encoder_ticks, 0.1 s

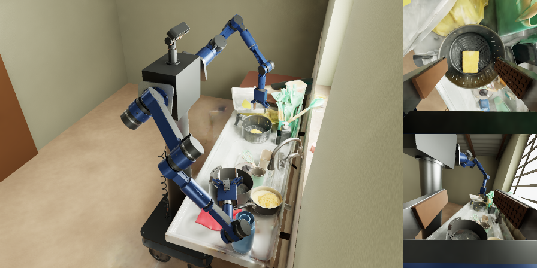R joints -41 52 -43 15 -106 37, 355 -261 464, -32 94 15, 94 30 17, 72. L joints 40 -5 -107 88 -45 83, 312 605 308, 3 11 -99, 96 -27 0, 75. Torso joints 306. Base. Camera 655 -1290 1397, -32 76 -56, 92 39 0
1586,2635,1560,2221,840,2464,72,2499,1994,825,3052,1534,2988,75,306,0,0,2048

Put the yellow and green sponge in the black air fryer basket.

done
